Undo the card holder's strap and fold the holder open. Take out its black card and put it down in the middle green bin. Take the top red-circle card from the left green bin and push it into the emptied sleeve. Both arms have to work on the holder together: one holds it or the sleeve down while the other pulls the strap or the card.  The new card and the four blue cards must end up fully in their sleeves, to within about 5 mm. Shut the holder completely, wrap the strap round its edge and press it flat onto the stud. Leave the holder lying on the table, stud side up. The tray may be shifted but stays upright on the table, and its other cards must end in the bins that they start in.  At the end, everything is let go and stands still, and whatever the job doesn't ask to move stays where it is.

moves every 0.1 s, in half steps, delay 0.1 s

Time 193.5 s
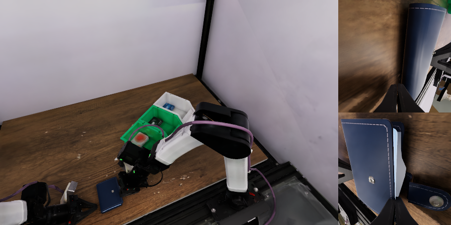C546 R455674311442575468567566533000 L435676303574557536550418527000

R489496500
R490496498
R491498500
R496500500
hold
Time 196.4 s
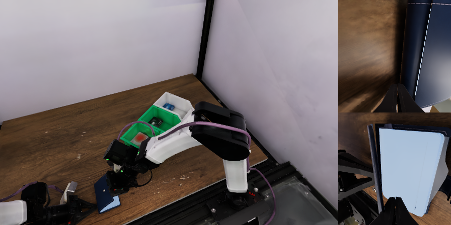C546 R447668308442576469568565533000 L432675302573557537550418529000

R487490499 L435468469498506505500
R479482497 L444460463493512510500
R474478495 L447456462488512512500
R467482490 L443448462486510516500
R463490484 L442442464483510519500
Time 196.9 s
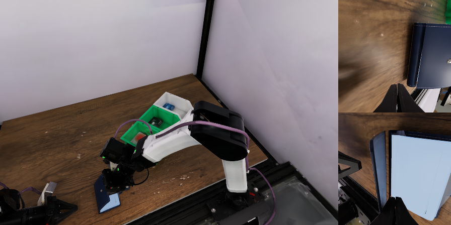C546 R443664308441574469566567533000 L418669300568562539555422530000

R462496481 L444440464482510521500
R458506482 L465458470484510512500
R455512483 L489476471485508504500
R457516483 L505492474487506499500
R466518487 L504494482492504499500
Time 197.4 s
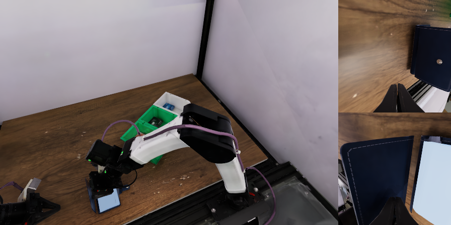C546 R433664305441574467566567534000 L410662297563571533563429532000

R474516489 L500494489496504498500
R479512493 L500494491
R481512494 L498494495
R484510493 L498494499
R484510493 L497496501
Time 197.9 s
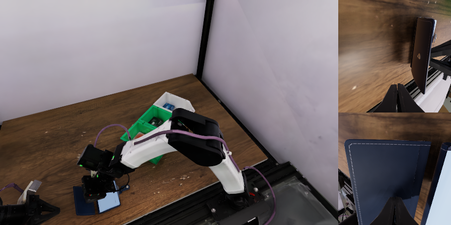C546 R429667303442575467567566533000 L411661296564571531563429532000

R484508493
R484508493
R489506495
R495504498
hold
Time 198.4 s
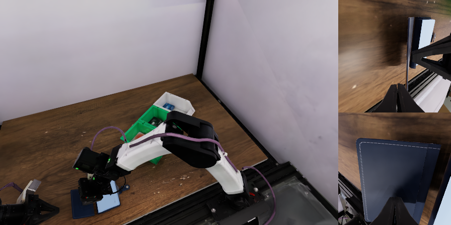C546 R426668302442575467567566533000 L411661296564571531563429532000

hold
hold
hold
R520486513503502499514
R544472528503502499506
R564462539503502497500
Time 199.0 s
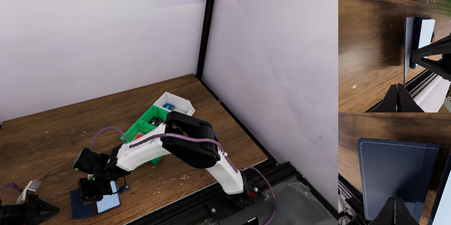C546 R427669302443576468568565533009 L411661296564571530563429532000

R581460540510500482500
R579460543518500473506
R584476537523498462511
R592492534527496453510
R597500532528496451511
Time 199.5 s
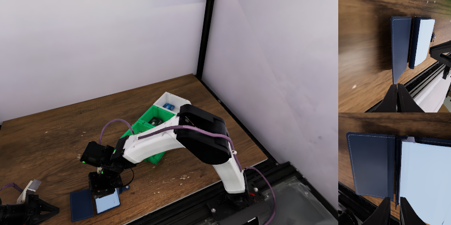C546 R439666308456586475578551536013 L411661296564571530563429532000

R592500529527496453507
R581498525524496460505
R567502516516496472505
R555508509511496481500
R548510506507496488500
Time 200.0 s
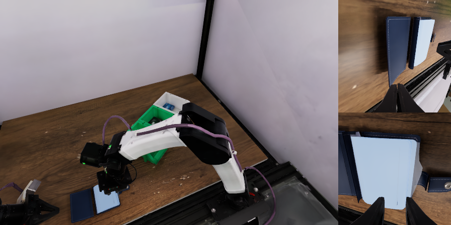C546 R450668312474595485587530540024 L411661296564571531563429532000

R544512504507496490500
R540510502506496492500
R533502504504496495500
R530500502503496497500
R530500502503496499500
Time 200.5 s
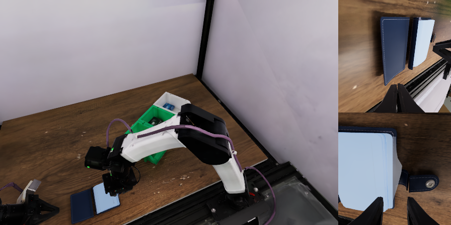C546 R455672312480597486588524541024 L411661296564571531563429532000

R521494503504496502500
R514488504505496504500
R507482505505496504500
R507480503505496504500
R509482504503496503500
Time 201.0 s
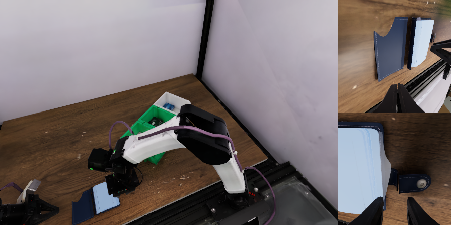C546 R456674312481597487588523541024 L411661296564571531563429532000

R510482502503496503500
R508484501
R505490502
R505500502
R506506501
